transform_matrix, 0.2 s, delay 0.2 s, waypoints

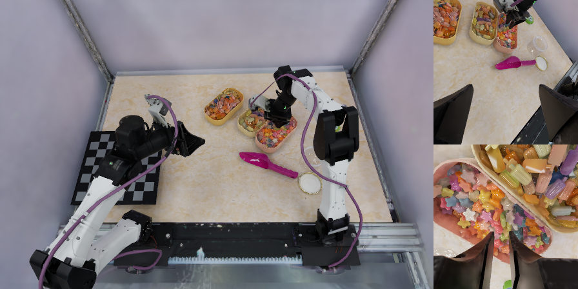R 418 -184 72, 0 30 -95, 100 -4 -1, 19. L 240 125 273, 63 -72 -29, -57 -68 47, 86. Camera -171 20 953, 49 3 -87, 1 -100 -4
right matrix: 0.040 0.999 -0.002 0.418 0.953 -0.037 0.300 -0.184 0.299 -0.014 -0.954 0.072; gripper: 0.019
left matrix: 0.534 -0.567 0.627 0.240 0.130 -0.678 -0.724 0.125 0.836 0.468 -0.288 0.273; gripper: 0.086

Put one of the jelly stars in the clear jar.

right matrix: 0.051 0.999 0.004 0.417 0.953 -0.050 0.300 -0.184 0.300 -0.011 -0.954 0.055; gripper: 0.018
left matrix: 0.533 -0.568 0.627 0.240 0.130 -0.678 -0.724 0.125 0.836 0.468 -0.288 0.274
